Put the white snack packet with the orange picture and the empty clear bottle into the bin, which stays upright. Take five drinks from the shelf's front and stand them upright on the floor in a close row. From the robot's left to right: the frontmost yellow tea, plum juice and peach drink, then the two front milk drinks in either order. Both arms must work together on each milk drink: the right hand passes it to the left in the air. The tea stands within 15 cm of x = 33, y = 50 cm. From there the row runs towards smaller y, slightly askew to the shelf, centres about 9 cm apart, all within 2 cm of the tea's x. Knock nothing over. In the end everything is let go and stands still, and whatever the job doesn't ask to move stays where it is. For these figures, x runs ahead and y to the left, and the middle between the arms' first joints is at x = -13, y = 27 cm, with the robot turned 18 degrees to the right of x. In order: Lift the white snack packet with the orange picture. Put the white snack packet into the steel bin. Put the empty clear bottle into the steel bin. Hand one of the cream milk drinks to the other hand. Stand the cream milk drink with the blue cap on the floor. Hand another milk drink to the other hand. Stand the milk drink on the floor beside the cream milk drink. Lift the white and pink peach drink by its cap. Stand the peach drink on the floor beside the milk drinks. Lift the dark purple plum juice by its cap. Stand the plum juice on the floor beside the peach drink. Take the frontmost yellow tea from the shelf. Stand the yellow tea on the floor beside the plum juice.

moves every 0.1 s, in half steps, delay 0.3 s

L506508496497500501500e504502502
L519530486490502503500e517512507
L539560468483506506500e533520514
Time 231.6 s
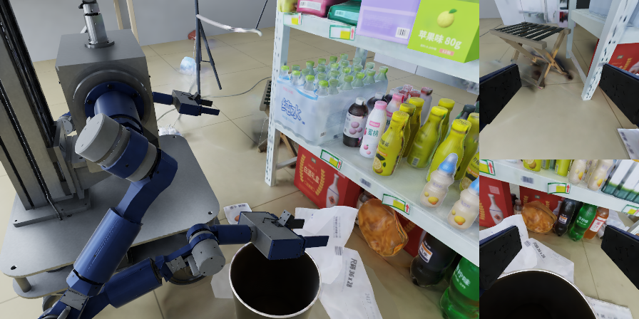C534 R544654397587534535545473415087e417639330 L470655581586536536538500408087e338642528

L556586452474510511500e552530521
L568606435468512515500e568534530
L576616419464514520500e582536538
L574622407463518526500e593532542
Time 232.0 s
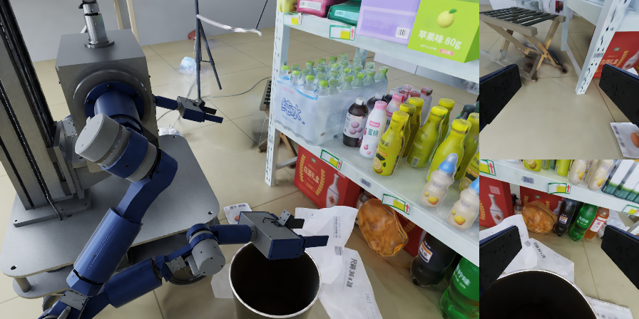C534 R544653396587534535545473415087e417639330 L477669575585545527534491406087e344646531

L571618399462520530500e605528545
L560612399463520532500e610520547
L548598403466520536500e613510550
L536582411467520538500e617500552
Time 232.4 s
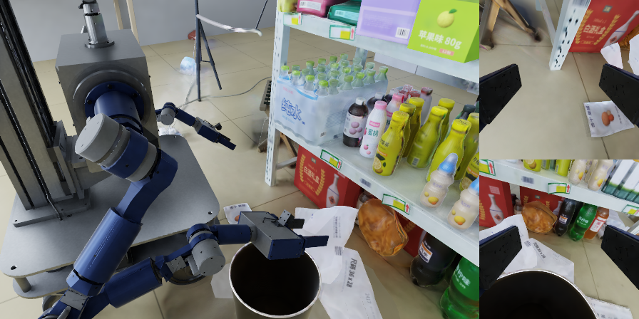C534 R544653396587534535545473415087e417639330 L491696555575566501526471408087e363652539

L524562425471520540500e615490551
L513542441473518539500e610480549
L503524456477514536500e597474544
L500508468483510532500e586470537
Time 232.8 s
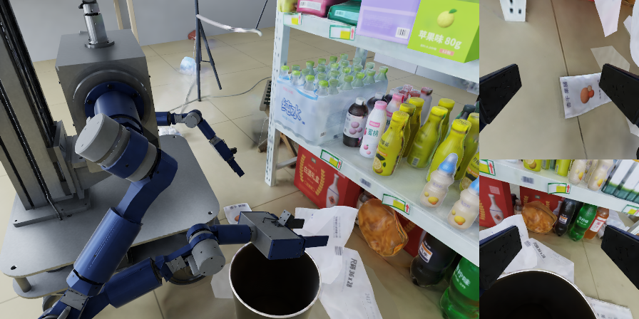C534 R544653396587534535545473415087e417639330 L497717535550582473523457413087e385652550

L498498480486508529500e572470531
L496488488487506523500e560470527
L500484494490504515500e542476519
L500490496494502509500e526486511
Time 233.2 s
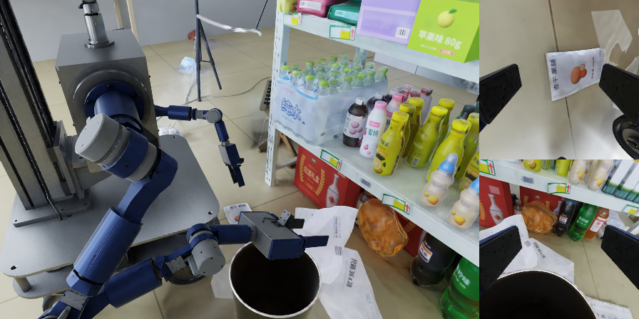C534 R544653396587534535545473415087e417639330 L495721528525587458528452417087e403647558

L506492496e510494502
L506496496
L505496498
L505496498
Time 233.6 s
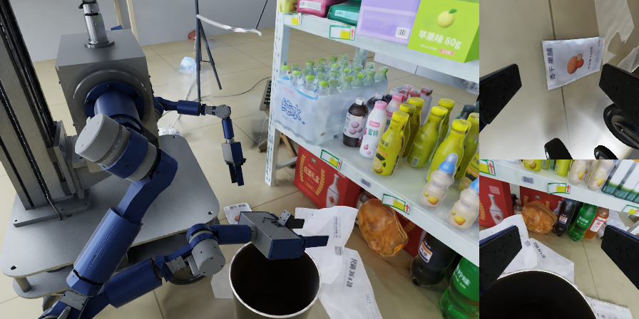C534 R544653396587534535545473415087e417639330 L495719528517587454530451418087e410644561

L504496495
L503498497
hold
hold
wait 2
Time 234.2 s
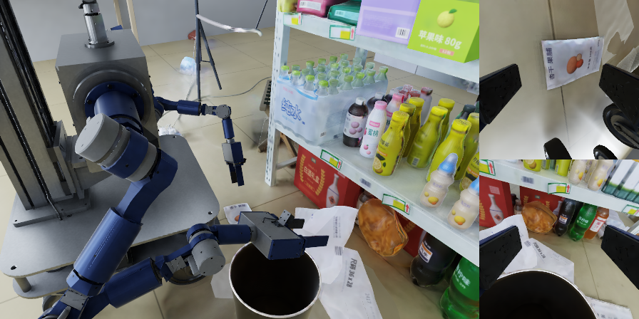C534 R544653396587534535545473415087e417639330 L495719527517587453530450418087e412644560

L502512496503498503500e507498492
L508540490510496508500e524496477
L514570482518498509500e543492459
L516580476524500510500e552486446
L514574476527502509500e556482443
L513556479524506505500e548480450
L508530486514506502500e530486469
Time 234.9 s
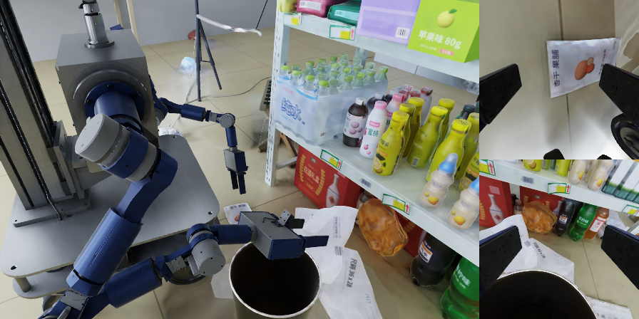C534 R544653396587534535545473415087e417639330 L497732524511593465535463414087e418642554

L507508492e512494487
hold
hold
hold
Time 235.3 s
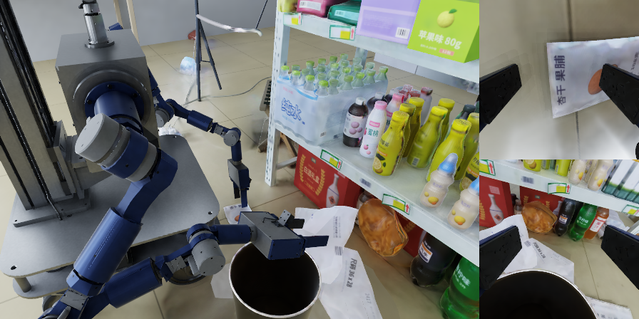C534 R544653396587534535545473415087e417639330 L498740521508597475533474409087e425639546

hold
L500504500502500501460
L501508498504500502460
L501510498504500502476
L501508498502500501489
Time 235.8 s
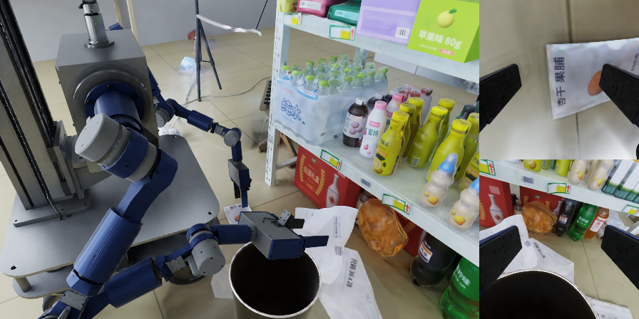C534 R544653396587534535545473415087e417639330 L498741521508597476533475409065e426639546

L501508498502500501495
L501512498
L502512496502500501500
L501508498
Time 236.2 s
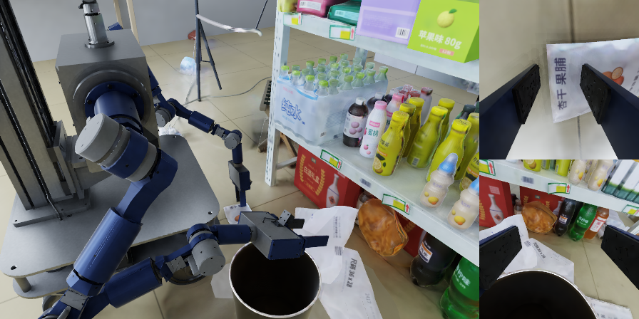C534 R544653396587534535545473415087e417639330 L498743521507597478533477408043e428638544

L503508499502500501500
L501510498504500502500
L502504496
L501504498
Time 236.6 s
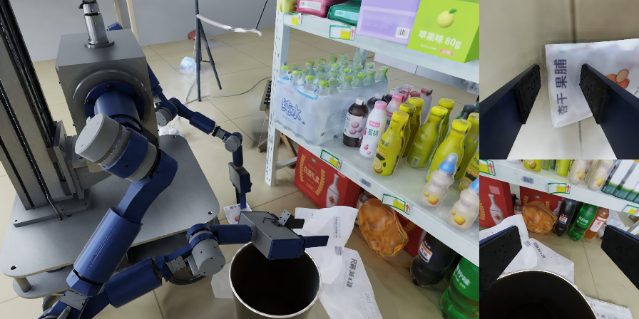C534 R544653396587534535545473415087e417639330 L499745521506598479534479408042e430636543

L502506501
L502506501
L500506500
L500500500
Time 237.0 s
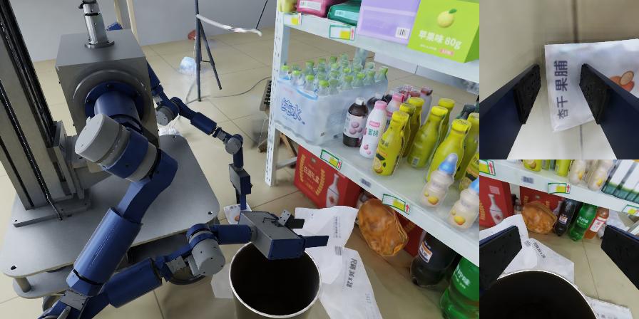C534 R544653396587534535545473415087e417639330 L499746520506598481533480408042e432635542

L500500500
L497504501
hold
hold
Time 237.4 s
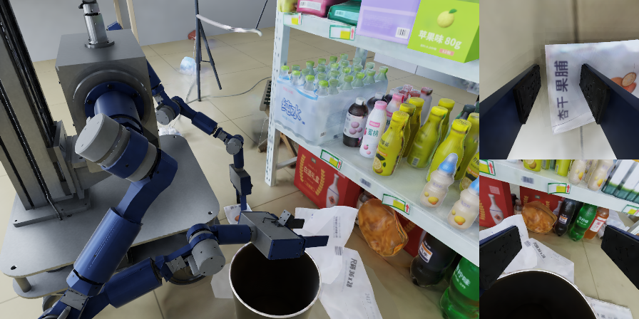C534 R544653396587534535545473415087e417639330 L499746520506598481533480408042e433634541

L500500500500500500460
L500500500500500500460
L500488500500500500481
L500478500500498500490
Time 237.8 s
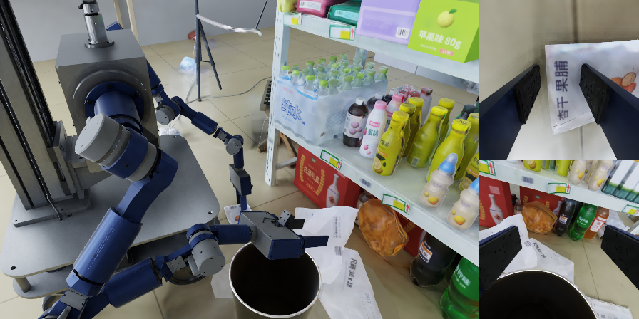C534 R544653396587534535545473415087e417639330 L500746520507598481533480408020e432635541

L499458502499484502491
L502440501497470503491
L506436502497468503491
L508436501498468504491
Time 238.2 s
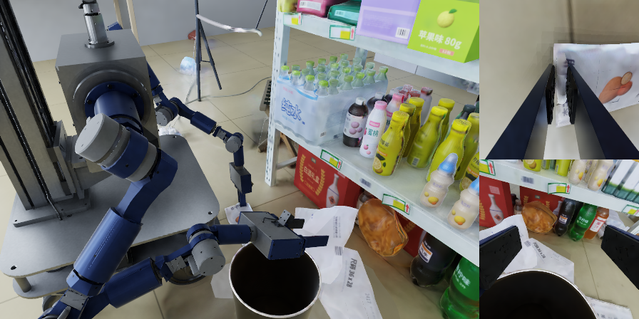C534 R544653396587534535545473415087e417639330 L500741520507598481539479410010e429637543

L513434501498468504491
L514436502497468503491
L519436501497468503491
L520438499498468504491
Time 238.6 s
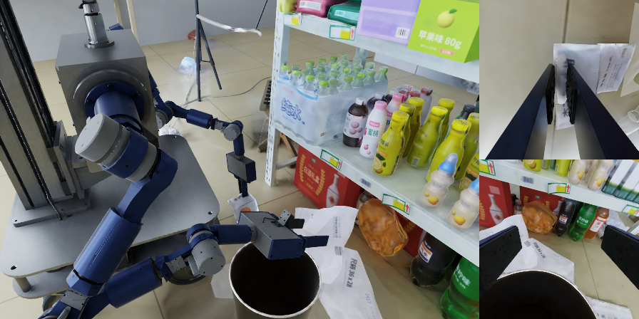C534 R544653396587534535545473415087e417639330 L502727520510598481560479423010e425640543

L525436497497466503491
L529434499497466503491
L528436501498468504491
L528438501497468503491
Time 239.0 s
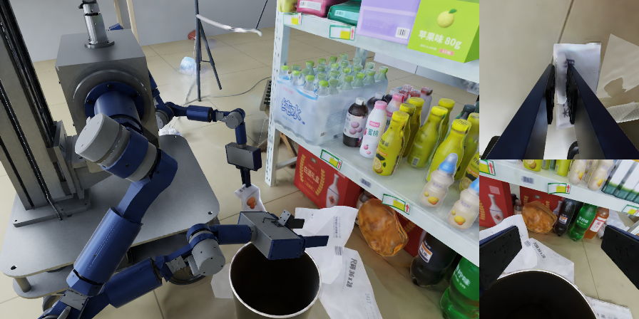C534 R544653396587534535545473415087e417639330 L506713520512598482578480441010e426639541

L532438500497468503491
L534440501498468504491
L538438498497468501491
L537438500497468503491
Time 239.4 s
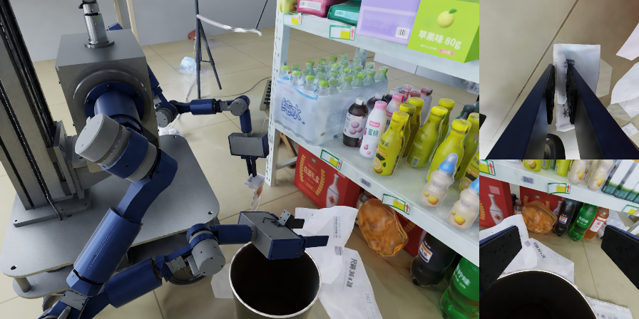C534 R544653396587534535545473415087e417639330 L512700520514598483591481464010e432635537

L539438501497466503491
L539440499497468501491
L522466498499482502491
L506492500
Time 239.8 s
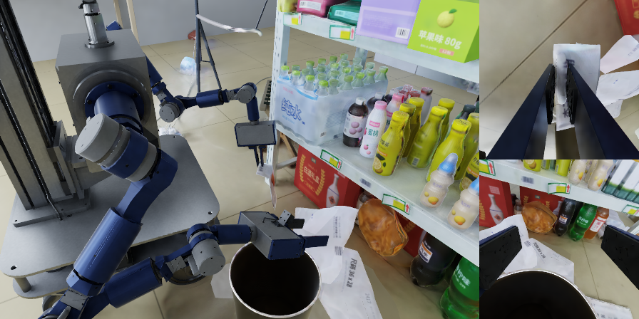C534 R544653396587534535545473415087e417639330 L520687520516598485598482489010e438629534

hold
hold
hold
hold
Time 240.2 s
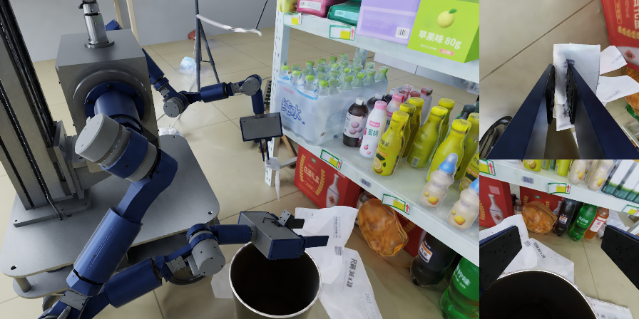C534 R544653396587534535545473415087e417639330 L523682520516598486598483497010e442624532

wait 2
R501502503e501502503
R504512510503500503500e508508507
R508522523507500509500e517516518
R511530537512500513500e525524528
R513538553516498515500e533528535
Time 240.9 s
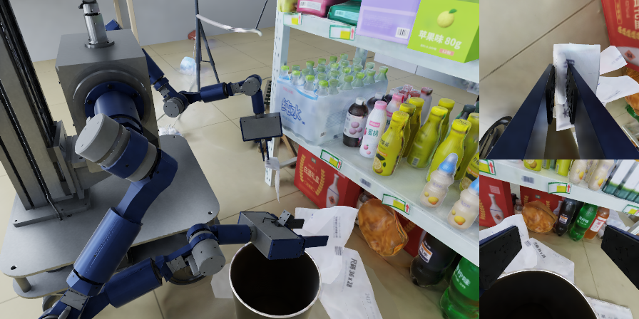C534 R544655397587535535545474415087e419640331 L523682520516598486598483497010e442624532

R511542574517496518500e542532541
R508544598517492522500e553534550
R502542622517488522500e563534558
R493538640514484523500e568530562
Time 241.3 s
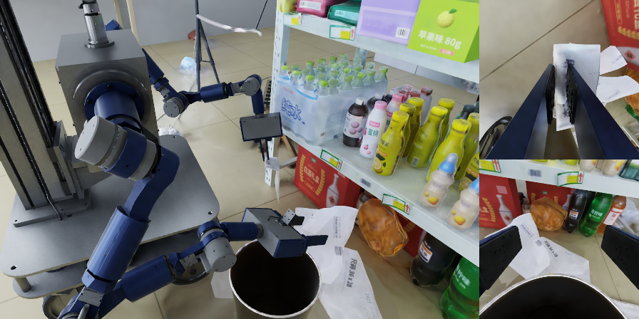C534 R547663409582541541549489413087e426645338 L523682520516598486598483497010e442624532

R479528662513476522500e576526568
R466516674510472519500e580518569
R450504682504468517500e587512574
R434494685498462514500e594502577
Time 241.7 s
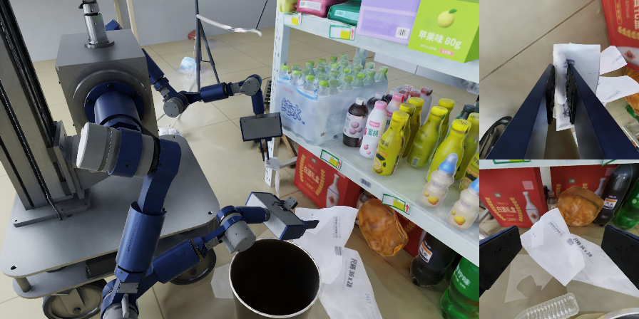C534 R544672438567550555560507420087e440651351 L523682520516598486598483497010e442624532

R422490671493460508500e593492574
R412488658487458501500e595482575
R408490635481458494500e594474573
R414494610475460488500e592464572
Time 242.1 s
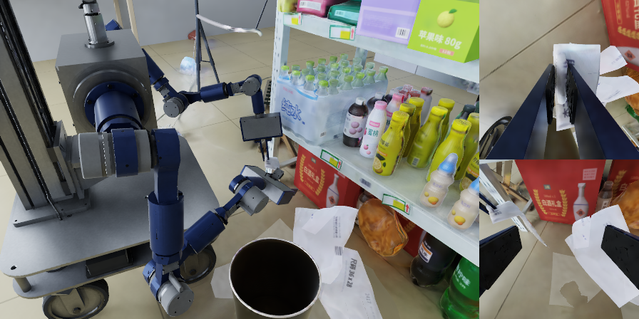C534 R530672477544557570578514439087e459652366 L523682520516598486598483497010e442624532

R428500583471462482500e589456568
R444506557469466476500e582450564
R468512532466474471500e572446557
R491512516467478465500e569442554
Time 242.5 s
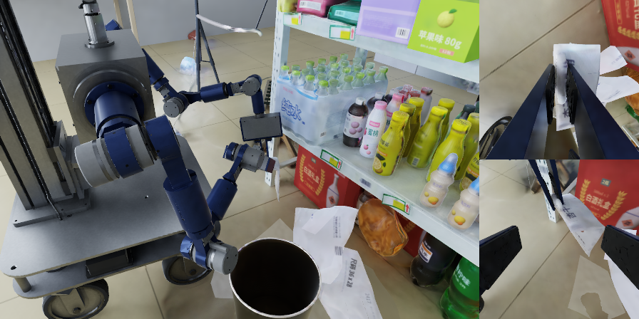C534 R512672501527567569593498464087e478645381 L523682520516598486598483497010e442624532

R512510503469482464500e561440546
R528506494472486463500e551442540
R539498490476492464500e541448536
R544494488479494468500e533452531
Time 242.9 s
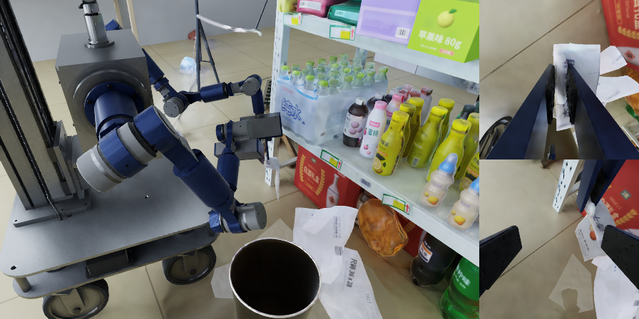C534 R508676505534576556594470485087e492633392 L523682520516598486598483497010e442624532

R539492488485496474500e526462521
R534490490489498480500e517470516
R519492495494500489500e509482510
R507498499e502494505
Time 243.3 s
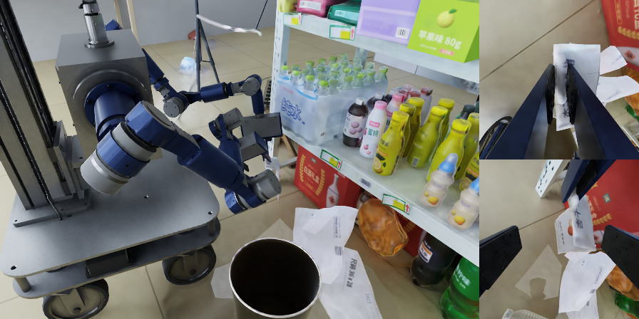C534 R517676502549574546584447496087e500624398 L523682520516598486598483497010e442624532

hold
hold
hold
hold
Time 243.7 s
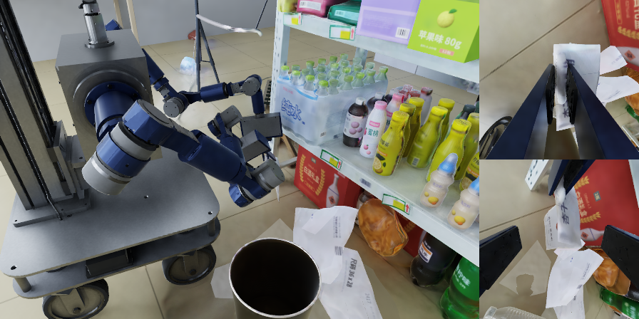C534 R519675501553573543582442497087e501621400 L523682520516598486598483497010e442624532

R506508507500500500488
R513516512500500500488
R513518512
R513518512
R513520512
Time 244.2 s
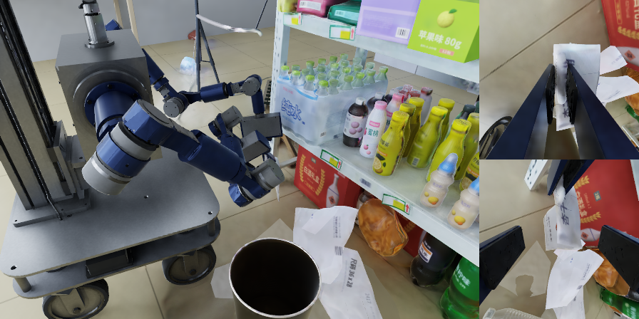C534 R521676502553573543582442497076e501621400 L523682520516598486598483497010e442624532

R514520512
R514520512
R513520510
R511516509
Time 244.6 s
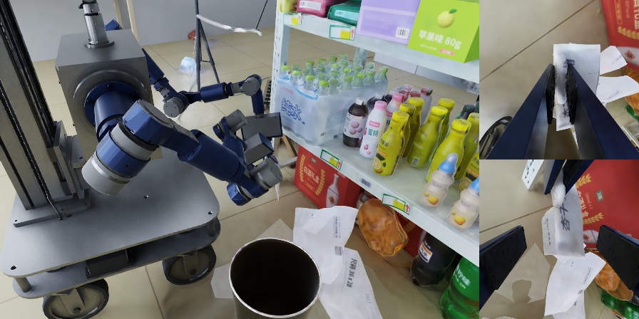C534 R524680505553573543582442497076e500621401 L523682520516598486598483497010e442624532

R508512507
R502506505500500500460
R499502502500500500460
R500500500500498500460
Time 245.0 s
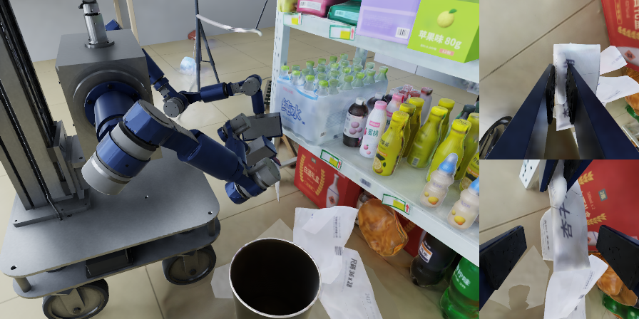C534 R527684507553573543582442497076e499621403 L523682520516598486598483497010e442624532

R500500500500500500460
R500500500500500500474
R500500500500500500479
R500500500500500500479
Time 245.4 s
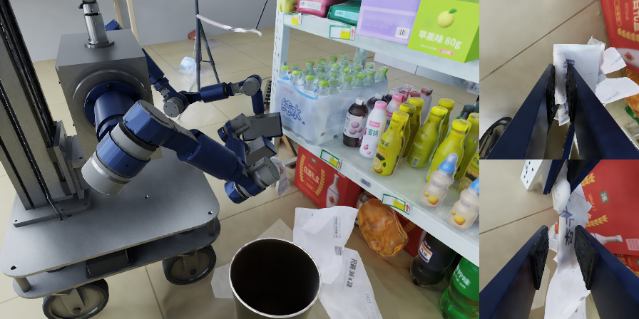C534 R526684508552573544582442498022e499621403 L524682521517598487598483498010e442624532

R500500500500500500479
L501498498500502500531
L500500500500502500531
R500500500500500500482 L500500500500498500515
